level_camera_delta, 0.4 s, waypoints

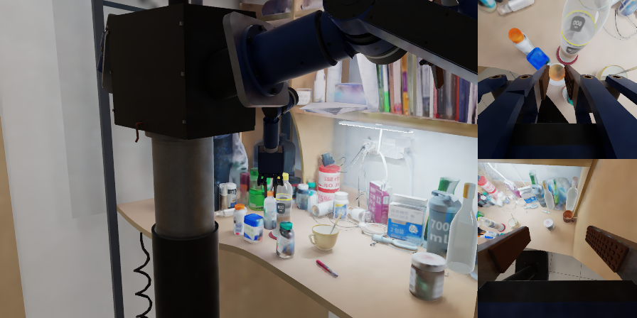R 432 43 815, 37 84 40, 66 6 -74, 75. L 106 418 1344, 4 91 41, 100 -1 -6, 21. Base. Camera 616, 0 22 98, 100 0 0

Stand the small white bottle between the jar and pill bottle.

R500500500 L501556495500500500488 B500500500
